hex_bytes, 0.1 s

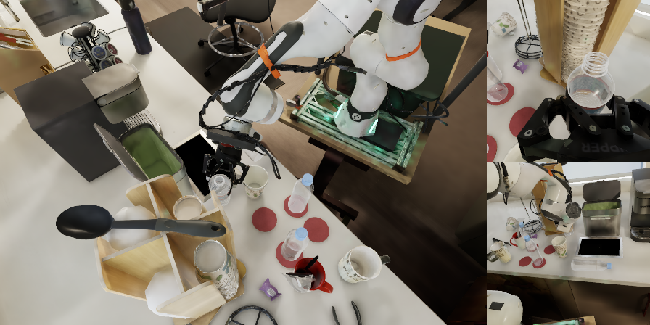R -74 741 354, -27 58 -77, -96 -7 28, 60. Camera 923, 0 85 52, 100 0 0

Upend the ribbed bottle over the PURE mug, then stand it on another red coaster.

8937C17C382C779758C45
